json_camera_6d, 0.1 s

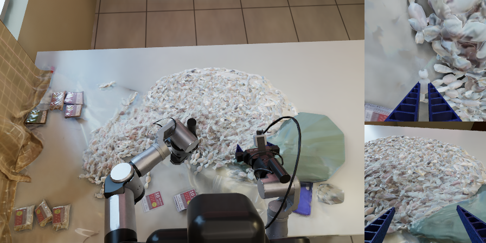R 281 89 1177, -13 -48 87, 98 -17 5, 103. L 9 174 1305, 2 42 91, 71 -64 28, 15. Camera 1291, -1 -43 -90
{"right": {"position": [0.281, 0.089, 1.177], "rotation": [-0.126, -0.861, -0.492, 0.983, -0.174, 0.053], "gripper": 0.103}, "left": {"position": [0.009, 0.174, 1.305], "rotation": [-0.703, -0.642, 0.307, 0.711, -0.644, 0.283], "gripper": 0.015}}

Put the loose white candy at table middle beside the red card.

{"right": {"position": [0.281, 0.089, 1.177], "rotation": [-0.126, -0.861, -0.492, 0.983, -0.174, 0.053], "gripper": 0.103}, "left": {"position": [-0.025, 0.181, 1.272], "rotation": [-0.512, -0.776, 0.367, 0.859, -0.473, 0.198], "gripper": 0.000}}
